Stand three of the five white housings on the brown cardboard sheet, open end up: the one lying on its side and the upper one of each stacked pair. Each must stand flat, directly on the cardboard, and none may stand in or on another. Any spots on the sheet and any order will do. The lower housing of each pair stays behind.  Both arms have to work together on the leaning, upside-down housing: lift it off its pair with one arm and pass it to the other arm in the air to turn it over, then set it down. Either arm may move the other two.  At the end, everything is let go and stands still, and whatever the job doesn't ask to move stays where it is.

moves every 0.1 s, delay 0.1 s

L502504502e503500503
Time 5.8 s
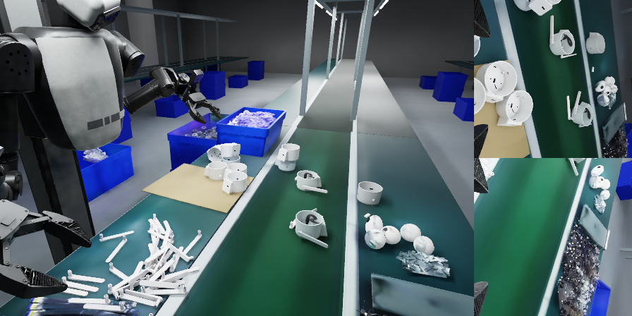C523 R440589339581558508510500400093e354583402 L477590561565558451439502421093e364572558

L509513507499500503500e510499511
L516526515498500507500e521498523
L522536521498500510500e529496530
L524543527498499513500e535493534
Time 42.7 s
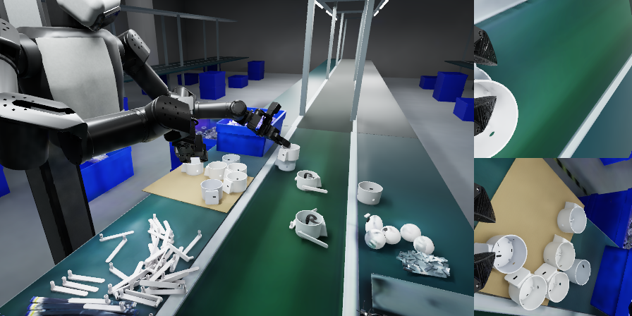C523 R466600475499566575600497504033e408541366 L565628586567563540554495416029e440566556

L501500499500500500476
L500500499500500500493
L500501498500500500493
L499501498500500500493
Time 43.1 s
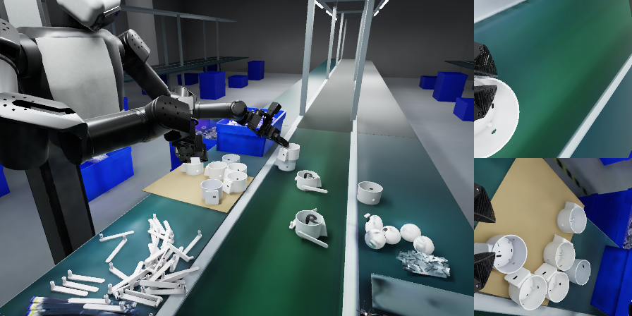C523 R466600475499566575600497504033e408541366 L566628586567563540555495416008e440565556

L500489499
L500476499
L492466498
L483464495500500499495
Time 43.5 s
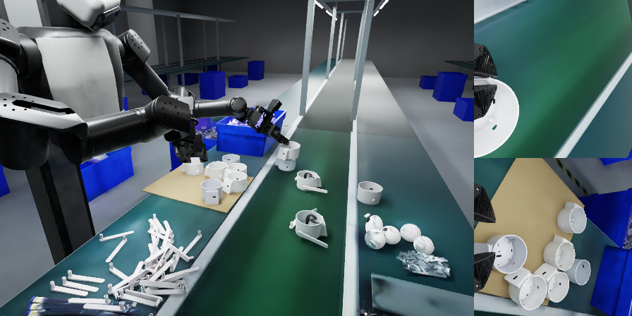C523 R466600475499566575600497504033e408541366 L565622585566563540554495416007e439566557

L479465493500500499495
L479465493501500499495
L479465493
L479466492
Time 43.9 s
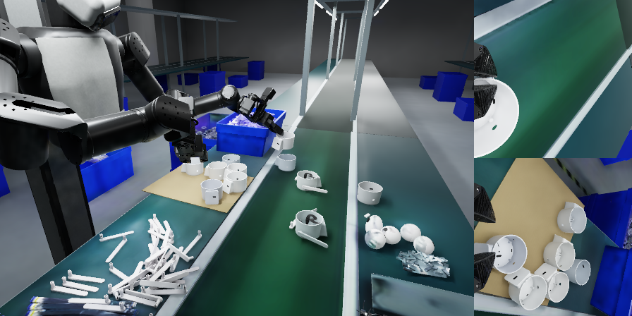C523 R466600475499566575600497504033e408541366 L556609581566563540554496416007e432569560

L488478496
L498491500
hold
hold
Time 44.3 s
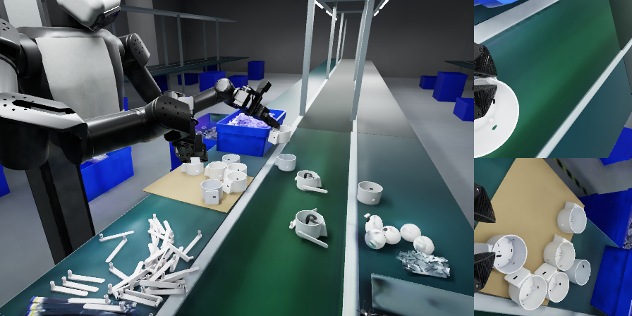C523 R466600475499566575600497504033e408541366 L552602580567563540554495416007e428571562

L499500502e498500501
L498501504501501499495e494501504
L496502506502503498495e488502508
L494502509503505496495e482501513
L493502510504508495495e476501517
L490502508506510495495e472499520
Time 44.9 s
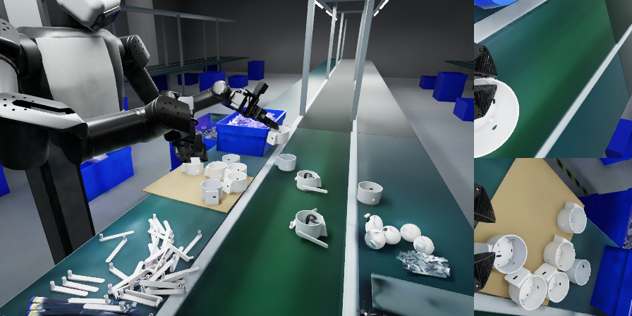C523 R466600475499566575600497504033e408541366 L551603581572559537548496413007e423571565

L488500504507512495495e469496523
L486500498507516496495e467493525
L483500491508519496495e465489526
L479500482508522497495e464485527
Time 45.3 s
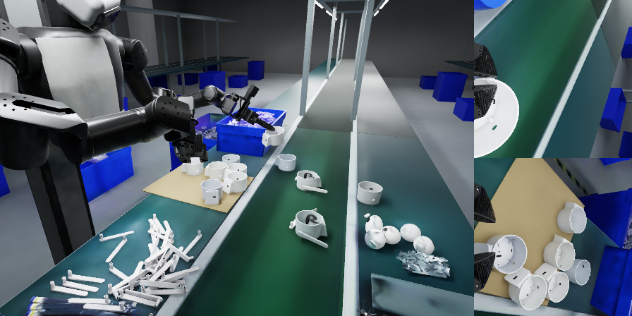C523 R466600475499566575600497504033e408541366 L546603580583551525528501404007e410569574

L474503471508525499495e465481527
L468504461508528500495e467477526
L461508451507531502495e469473525
L452513444506533504495e473470524
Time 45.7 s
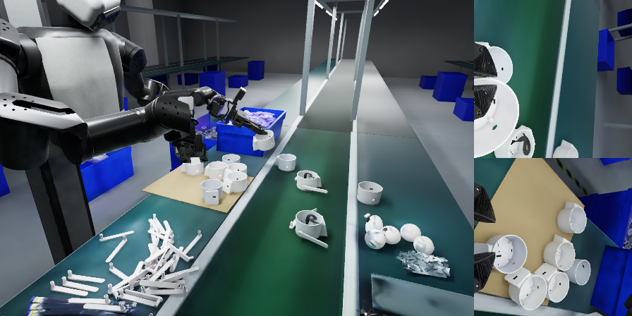C523 R466600475499566575600497504033e408541366 L533605563587548491484511402007e395560585

L442516439505534506495e476468522
L432518437503534508495e480467520
L425518438502533510495e485467518
L419518442502533511495e489468515
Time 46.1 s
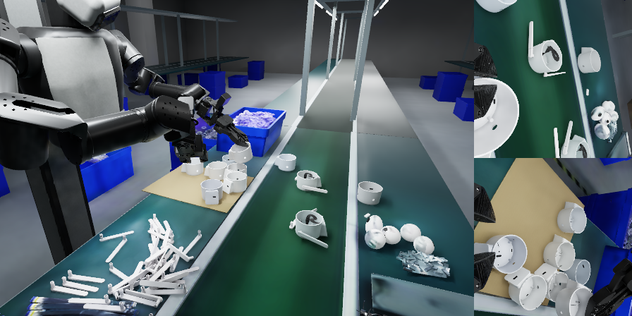C523 R466600475499566575600497504033e408541366 L510611540571557458443512419007e387549592

L416514447500532511495e492470513
L417511456499529512495e495472511
L421508464499525511495e497476509
L430504472499522509495e499479507
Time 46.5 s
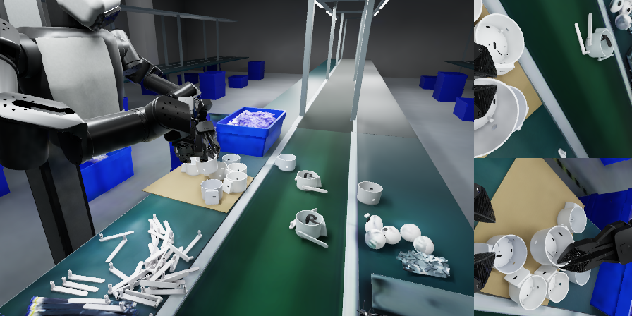C523 R466600475499566575600497504033e408541366 L472617518532566432410497456007e384537598

L441502479499518508495e500483505
L457500486499512506495e501488504
L475498491499507504495e501493502
L490499496500503502495e501498501
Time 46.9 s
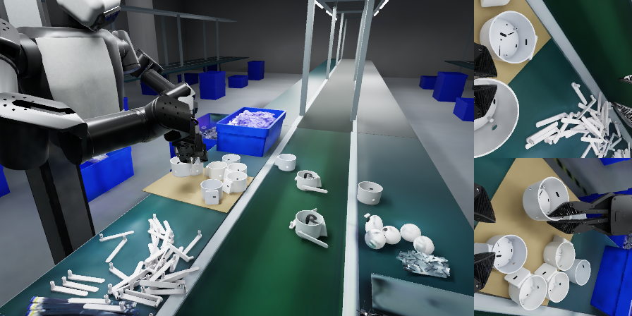C523 R466600475499566575600497504033e408541366 L455617512513567427405489473007e384531600

L499499499
hold
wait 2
L500505499
L500511499
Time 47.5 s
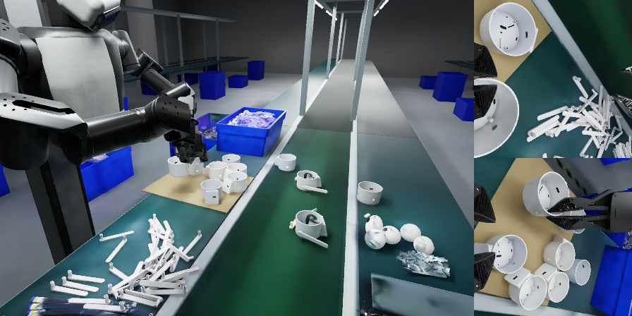C523 R466600475499566575600497504033e408541366 L453618512511567427404488474007e384531600

L500515500
L499515500
L499515500
L500515499
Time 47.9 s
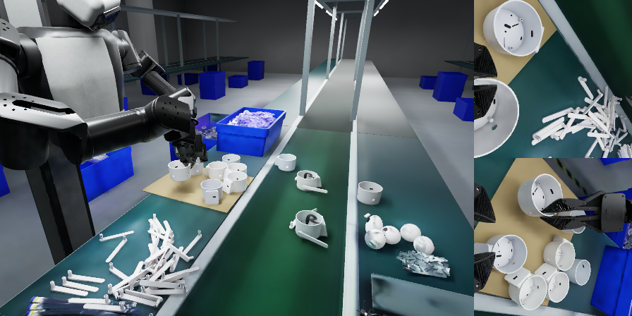C523 R466600475499566575600497504033e408541366 L453623512511567427404488474007e386533600

L500515499
L500514500
L500515500
L501515500
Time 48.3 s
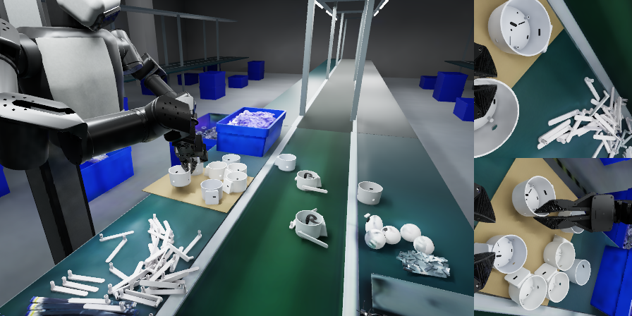C523 R466600475499566575600497504033e408541366 L453630512511567427404488474007e389535599

L500515500501499500495
L500515500
L499514499
L500514500
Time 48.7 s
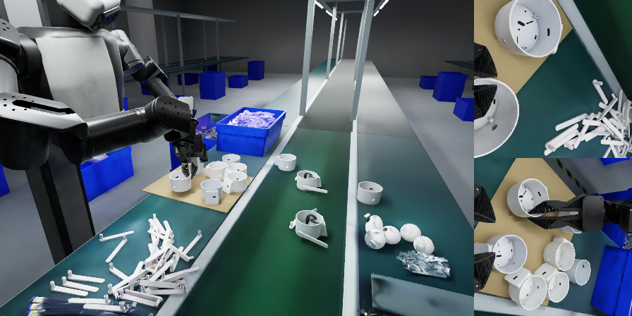C523 R466600475499566575600497504033e408541366 L453636512512568427404488473007e391538598

L501510499
L501508499
L501504499499500500529
L500501500500500500529
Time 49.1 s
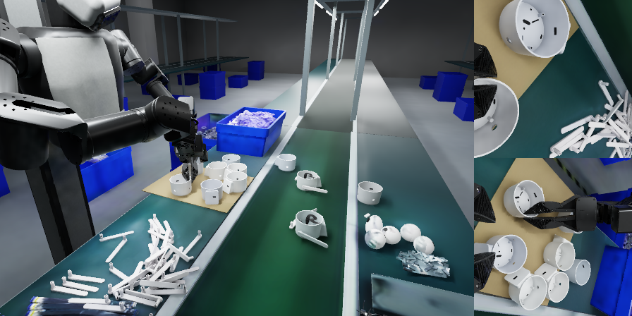C523 R466600475499566575600497504033e408541366 L453639512512568427404488473009e392540597

L500500500500500500523
L500500499500500500509
hold
hold
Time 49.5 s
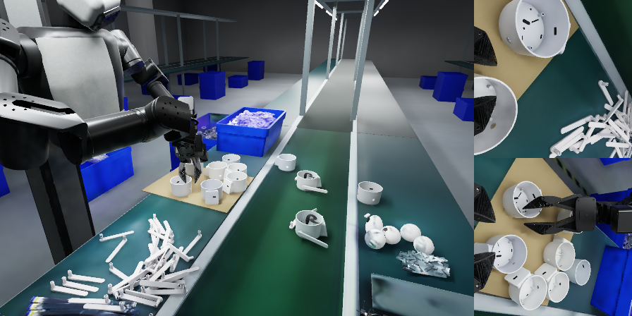C523 R466600475499566575600497504033e408541366 L453639512512568427404488474034e391539598

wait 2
L500484500
L500468500
L499459510
L497458520
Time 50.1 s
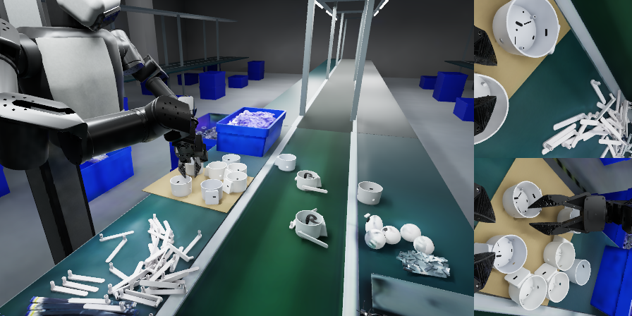C523 R466600475499566575600497504033e408541366 L453631512511567427404488474034e389535599

L498459526
L499458526
L500476516
L501493507
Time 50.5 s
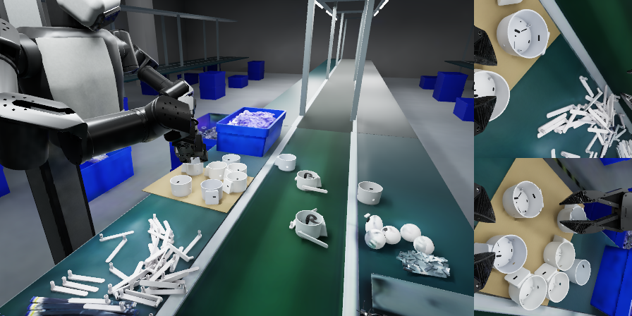C523 R466600475499566575600497504033e408541366 L452614521512568427404488474034e379527600

hold
hold
hold
hold
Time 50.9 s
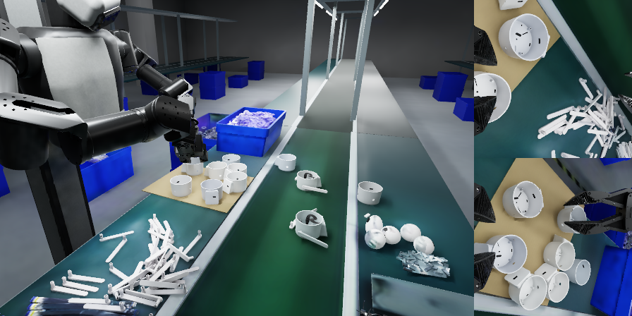C523 R466600475499566575600497504033e408541366 L452614522512568427404488473034e378526600

hold
hold
hold
hold
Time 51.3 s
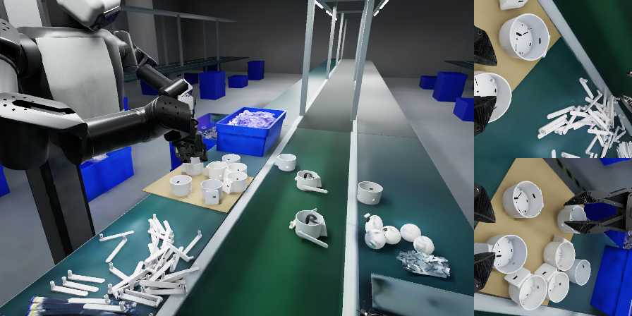C523 R466600475499566575600497504033e408541366 L452614522512568427404488473034e378526600

hold
hold
hold
hold
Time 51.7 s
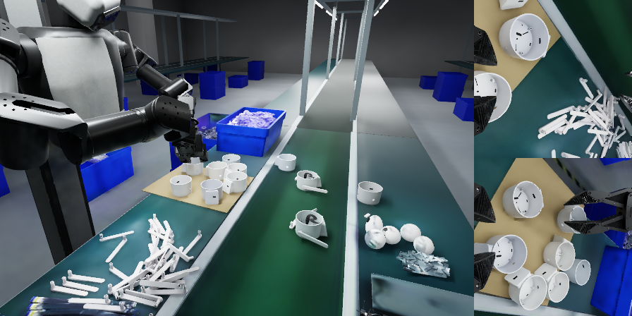C523 R466600475499566575600497504033e408541366 L452614522512568427404488473034e377526600

hold
hold
hold
hold
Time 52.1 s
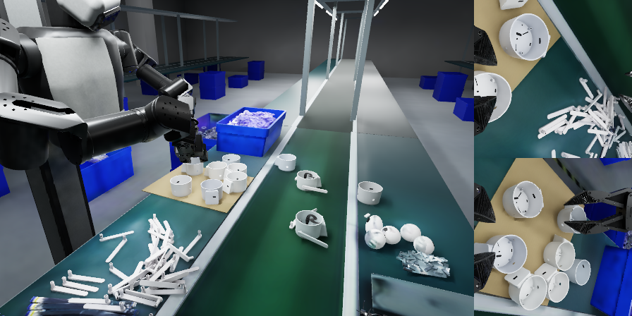C523 R466600475499566575600497504033e408541366 L452614522512568427404488473034e377526600

done
